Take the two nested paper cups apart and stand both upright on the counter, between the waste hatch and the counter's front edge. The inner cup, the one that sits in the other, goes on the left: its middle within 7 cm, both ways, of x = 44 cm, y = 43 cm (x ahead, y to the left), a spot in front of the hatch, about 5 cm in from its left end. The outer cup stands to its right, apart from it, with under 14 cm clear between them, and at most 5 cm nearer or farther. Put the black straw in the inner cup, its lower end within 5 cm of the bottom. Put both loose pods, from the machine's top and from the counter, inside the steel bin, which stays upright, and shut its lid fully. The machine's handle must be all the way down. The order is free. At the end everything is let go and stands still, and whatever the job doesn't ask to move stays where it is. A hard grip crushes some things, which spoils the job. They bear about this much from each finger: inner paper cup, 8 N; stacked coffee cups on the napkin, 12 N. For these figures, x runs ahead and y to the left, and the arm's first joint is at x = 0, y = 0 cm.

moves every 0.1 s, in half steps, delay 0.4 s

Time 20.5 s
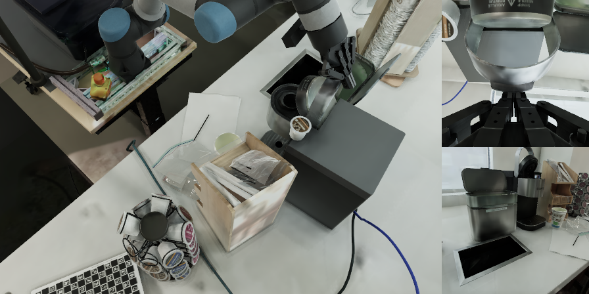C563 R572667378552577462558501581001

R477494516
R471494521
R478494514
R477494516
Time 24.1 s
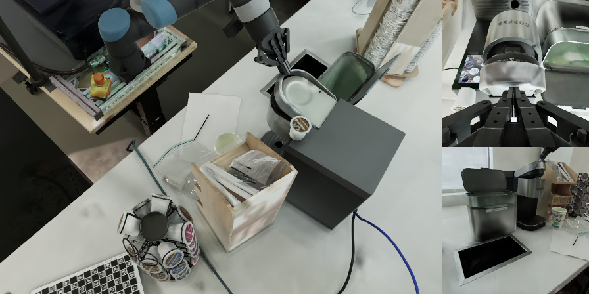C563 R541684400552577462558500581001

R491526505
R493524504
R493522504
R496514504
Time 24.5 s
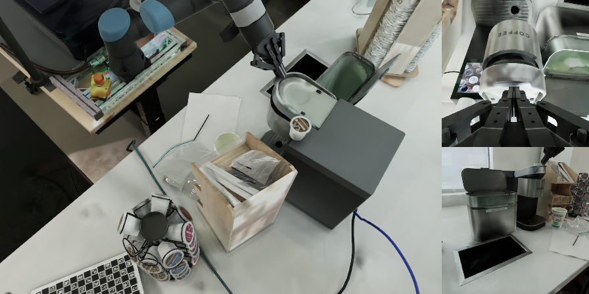C563 R539689401552577462558500581001

R497510503
R499508501
R497512503
R499510501
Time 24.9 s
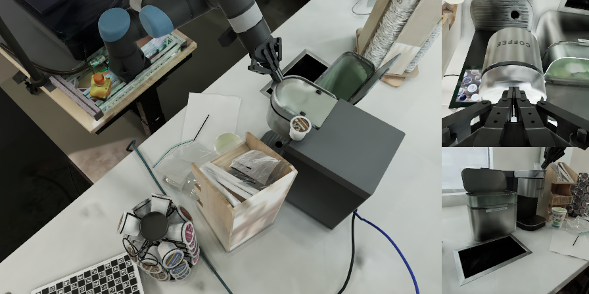C563 R538694402552577462558500581001

R499510501
R499512501
R499500501
R499488501
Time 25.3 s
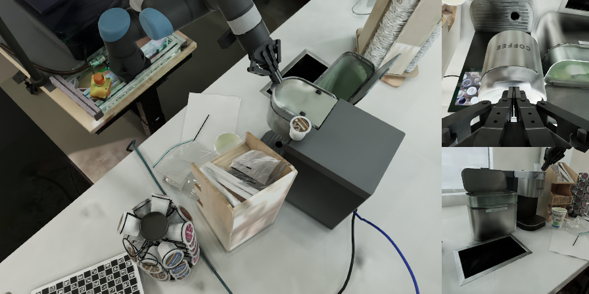C563 R538695402552576462558501581001

R499482501
R499476501503500500540
R499470501503500500540
R499472501500500500540
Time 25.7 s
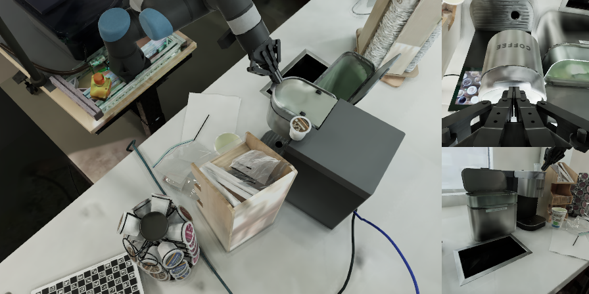C563 R538695402552576462558501581001

R499482501500500500540
R499492501500500500540
R499494501500500500540
R499496501499500499530
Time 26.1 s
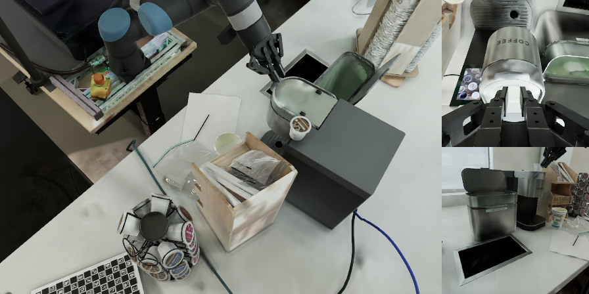C563 R538691402552577463558500581023

R499496501499500499517
R499496501
hold
hold
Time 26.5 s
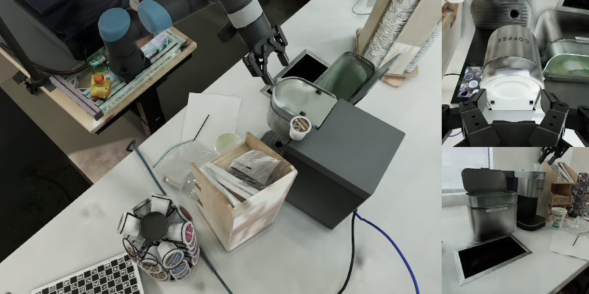C563 R537690402552577463558500581074

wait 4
R502498496
R508494485503500503500
R514486468504500507500
R521482451507500510500
R524480437508502512500
R528478429511502515500
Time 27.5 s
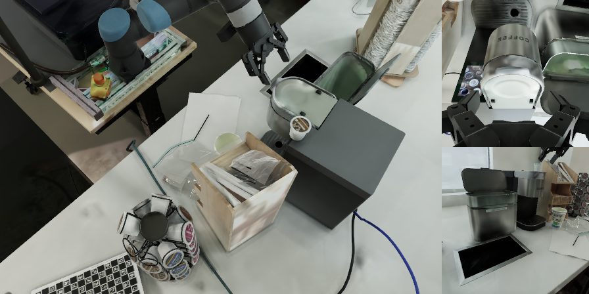C563 R537689402552577463558500581085

R528478423512502516500
R527480422513500518500
R524486422513500518500
R519490423512500519500
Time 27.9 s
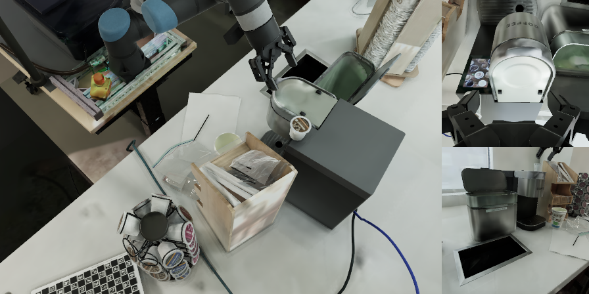C563 R541685394548581465559500581085

R515494430512500519500
R510502437513500518500
R505506446515500516500
R501510456513500515500
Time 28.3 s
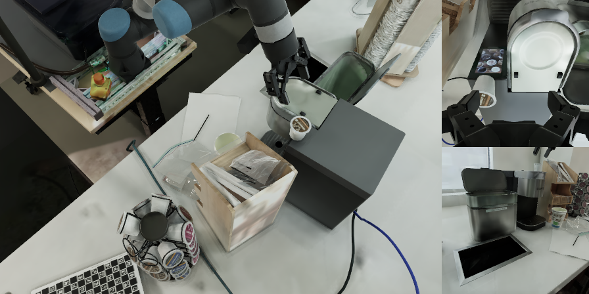C563 R545680380539588471559500581085

R498512464511498515500
R496514471508498512500
R495514480507500510500
R496514487505500506500
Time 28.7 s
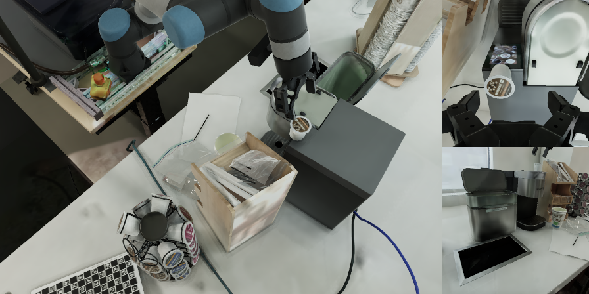C563 R547679370529593478559500581085

R500512494
R502510496
R501508499
R501508499
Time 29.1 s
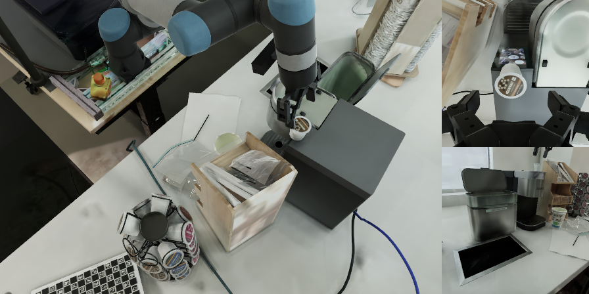C563 R546680365523596483558500581085

R501508499
R501504499
R501504499
R504522496
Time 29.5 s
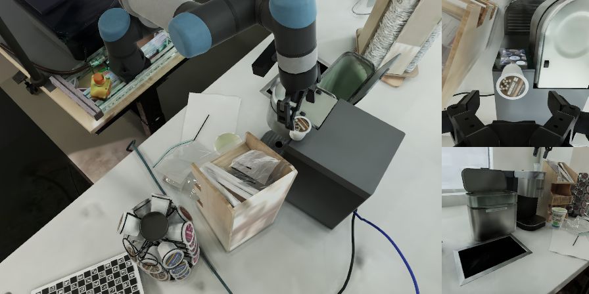C563 R546680365523596484558500581085

R509558489
R511570488
R506542495
R503508500
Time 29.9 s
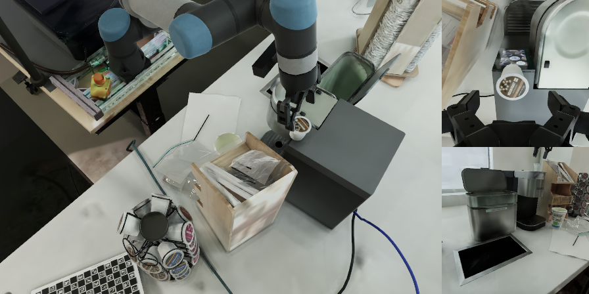C563 R546681364522596484558500581085

R500494503
R500494503
R500496503
R500494503
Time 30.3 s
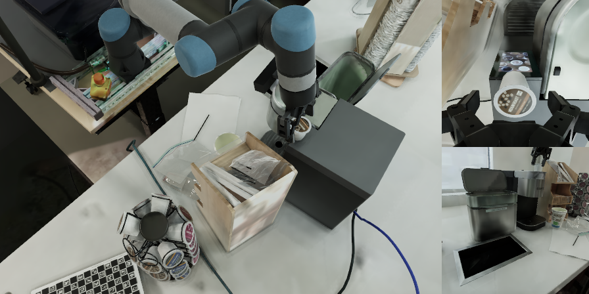C563 R547691362522596484558500581085

R500496500
hold
hold
R500500500500500500460
R500500500500500500460
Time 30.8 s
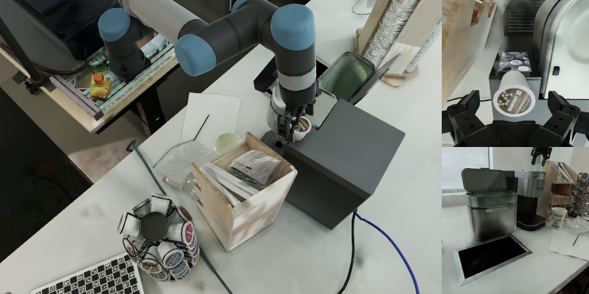C563 R547690363522596484558500581085

R500500500500500500460
R500500500500500500460
R500500500500500500460
R500500500500500500460
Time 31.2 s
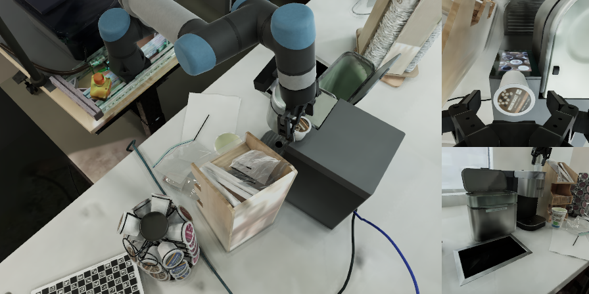C563 R547690363522596484558500581074

R500500500500500500460
R500500500500500500460
hold
hold
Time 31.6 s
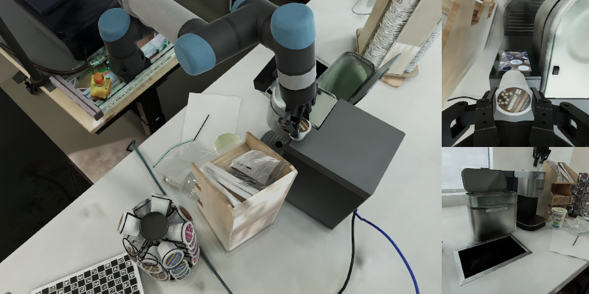C563 R547690363522596484558500581040

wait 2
R500488500
R500476500
R500480500
R500494500
R501506499
R501504499
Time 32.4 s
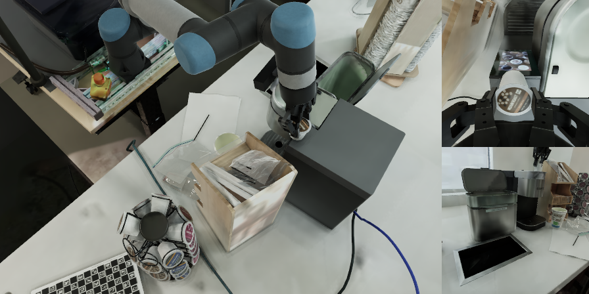C563 R547689363522596484558500581040

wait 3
R515500519500502500490
R549490566499508499490
R590478629497514497490
R614466680496518496490
R615462701496518493490
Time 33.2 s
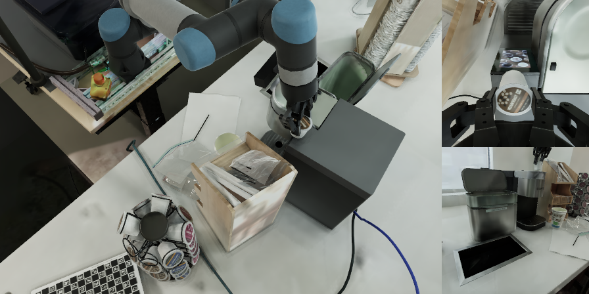C563 R548687363522596484558500581040

R594464684496518493490
R559474630496512493490
R525484561499506496490
R503492516
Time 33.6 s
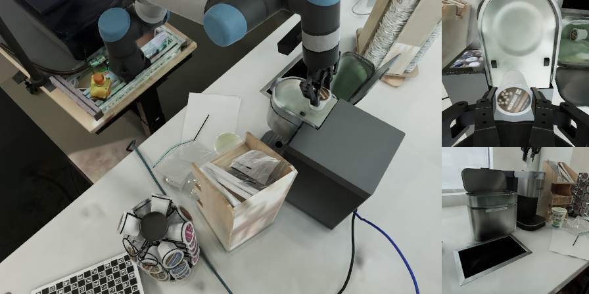C563 R563684386522596481565500576040

R499492501
R499496501
R497496500
R497496500
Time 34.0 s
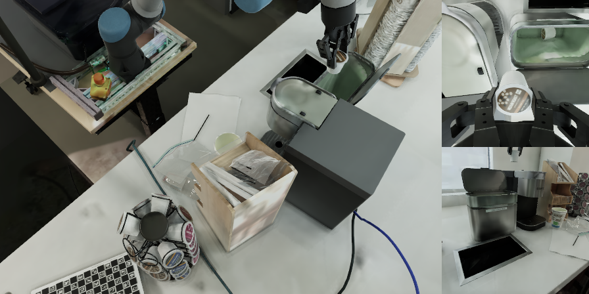C563 R574680407524595478570499572040

R500496500
hold
hold
hold
R519544507503500506490
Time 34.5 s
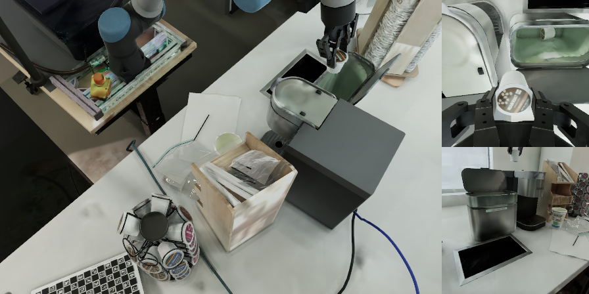C563 R573680407524595478570499572040

R562650527507500520490
R607780562512500540490
R585726552508500533490
R578756575507500537490
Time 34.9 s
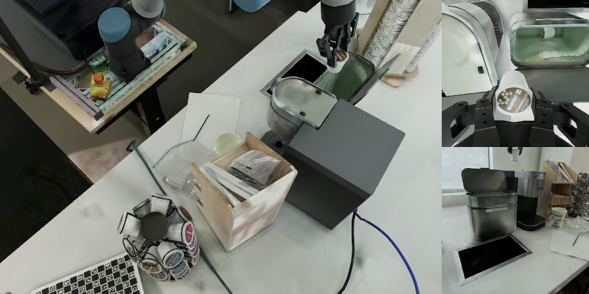C563 R574680407524595478570499572040

R559754586504498537490
R550724579504498531490
R523634552501498518490
R506550519501500507490
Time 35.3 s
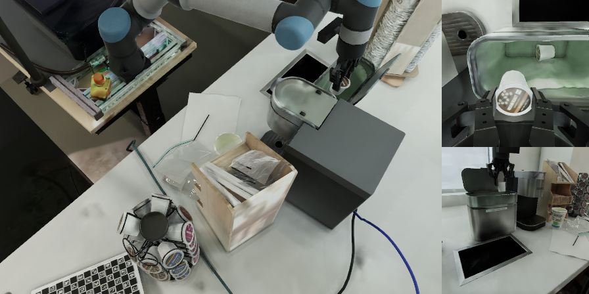C563 R588717415506598483569508572040

R506538516500500506490
R500504500
R500504500
hold
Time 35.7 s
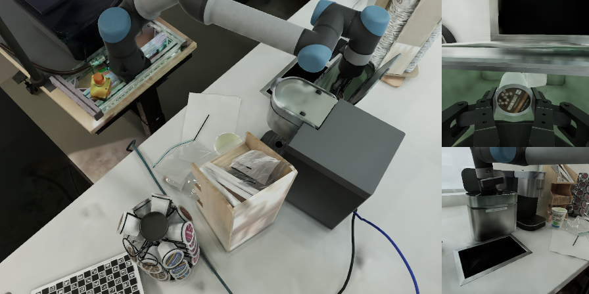C563 R595750427490598485567518572040

R500500500500500500514
R500498500500500500512
R500498500500500500512
R500498500500500500505
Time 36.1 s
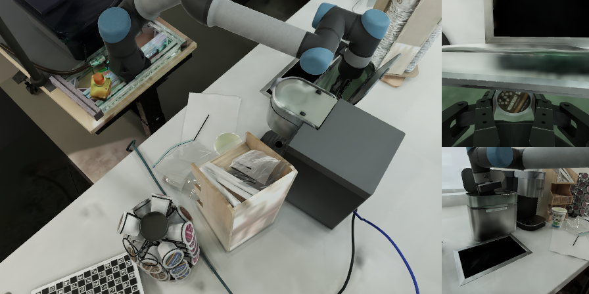C563 R595752428489598485566518572040

hold
hold
hold
hold
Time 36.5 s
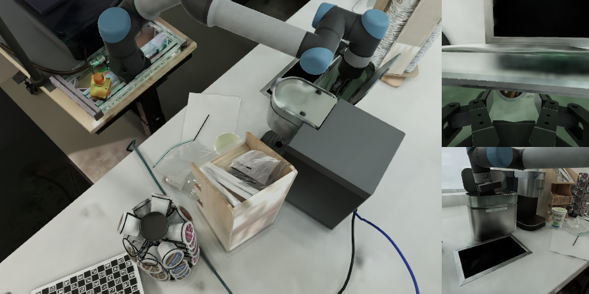C563 R595752428489598485566518572052

R507446493498500491500
R516312482489502467500
R514144477480504437500
R505212485483504448500
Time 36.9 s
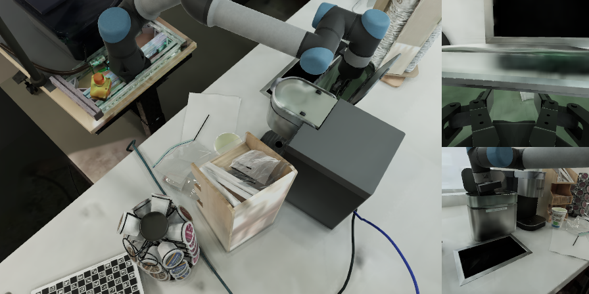C563 R595752428489598485566518572052

R476174497482502441500
R451176512480502442500
R454214512484502450500
R464330514490500471500
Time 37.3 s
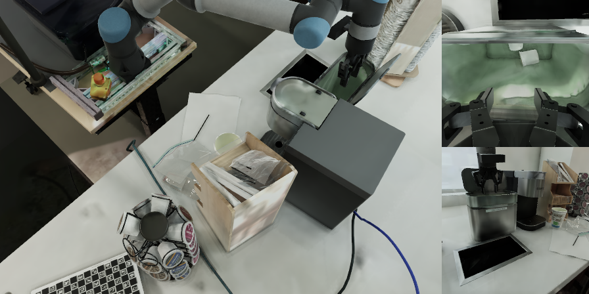C563 R598716425511597478570508570052

R486440505496500490500
R487454504496500493500
R499494499
R500498500
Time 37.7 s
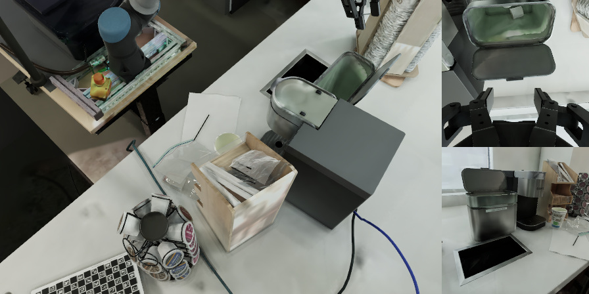C563 R591666427539586468571493570052

hold
hold
hold
R519518485
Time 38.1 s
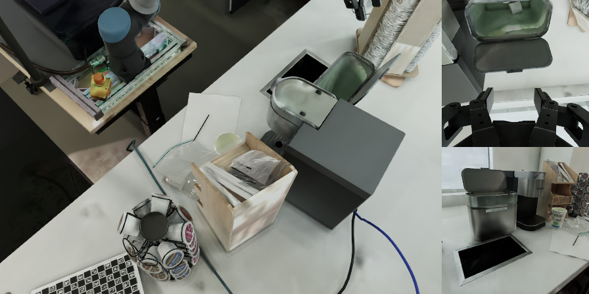C563 R590660427542584467571492570052

R565574449497496503500
R616646408493494504500
R640700384490492507500
R629708389490492507500
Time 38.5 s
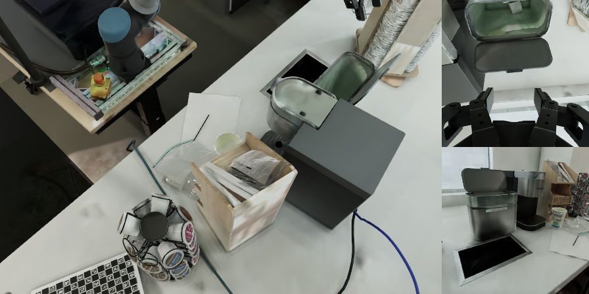C563 R590660427542584467571492570052

R586660419493494507500
R540582461496498504500
R509526486
R502506496
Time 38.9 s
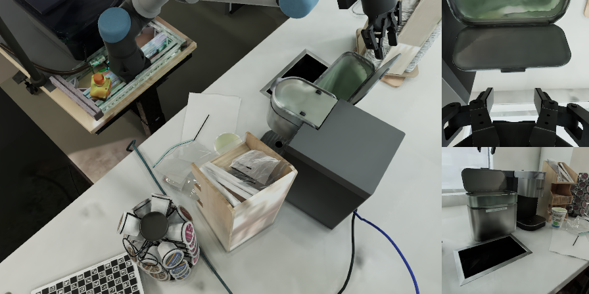C563 R609685412541584465569497573052

R502508496
R501508499
R501506499
hold
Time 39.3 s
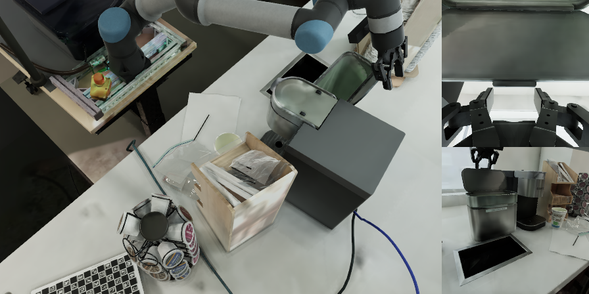C563 R617699405540584463568500574052

hold
hold
hold
hold
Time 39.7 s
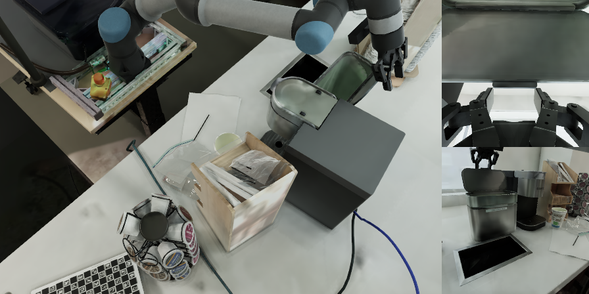C563 R617700404540584463568500574052

R491494505500498500465
R482488513500498500465
R484486512500498500468
R484484515500500500483
R482482516
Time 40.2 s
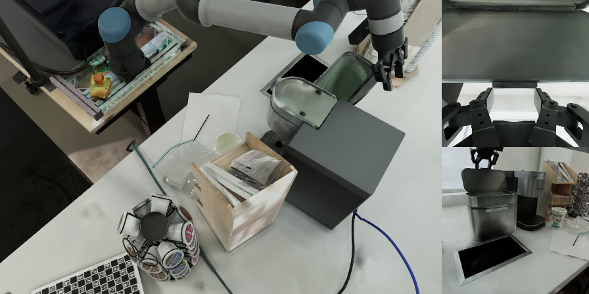C563 R617700404540584463568500574050

R476482521
R484482518
R484484518
R481484520
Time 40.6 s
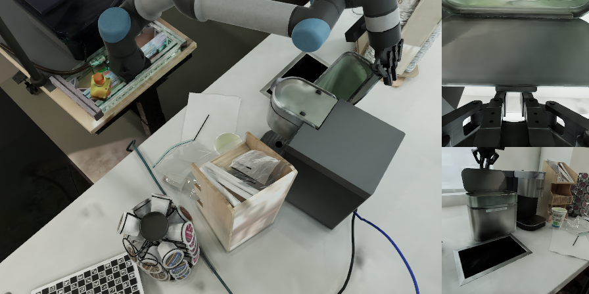C563 R614699406539584464567501574017

R475482526
R475482526
R476484524
R476488524
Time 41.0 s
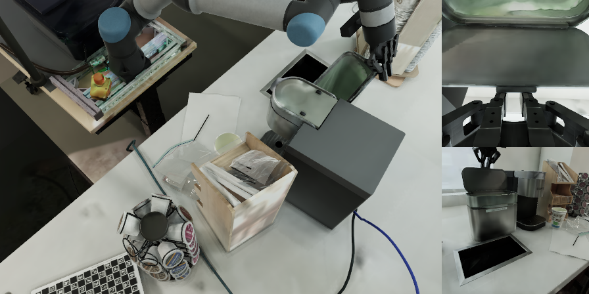C563 R611698409539584464567501574017

R475488526
R473488527
R482488519
R484490518
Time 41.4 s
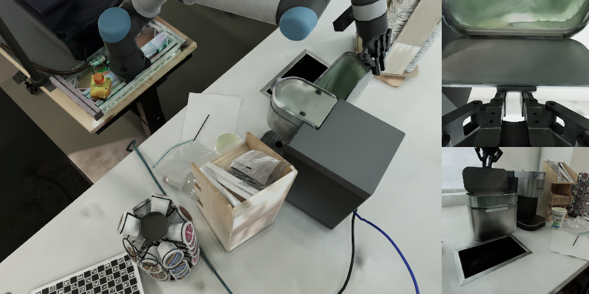C563 R607697413539585464567501574017

R482492519
R476494524
R476492524
R484492518
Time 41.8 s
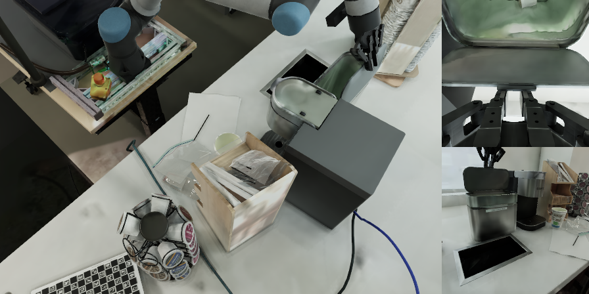C563 R603697416539585464567501574017

R485492516
R487494515
R484496518
R485496516
